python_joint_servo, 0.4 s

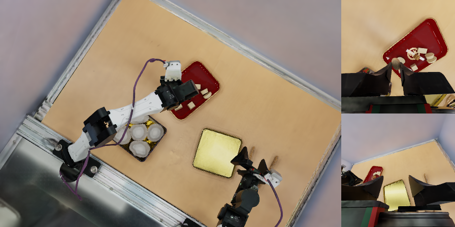R joints 2 58 35 12 -1 20, 361 -277 235, 98 6 -20, -2 -94 -34, 81. L joints -31 125 106 -55 -31 -62, 436 113 89, 46 32 -83, 57 -82 0, 26. Camera 183 -42 1485, 12 8 -99, 52 -85 0
right.servo_j([0.031, 1.014, 0.612, 0.206, -0.024, 0.345])
right.gripper.move(0.081)
left.servo_j([-0.547, 2.186, 1.850, -0.963, -0.547, -1.080])
left.gripper.move(0.026)

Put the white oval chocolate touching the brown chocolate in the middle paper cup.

left.servo_j([-0.589, 1.869, 1.407, -0.620, -0.458, -0.834])
left.gripper.move(0.014)
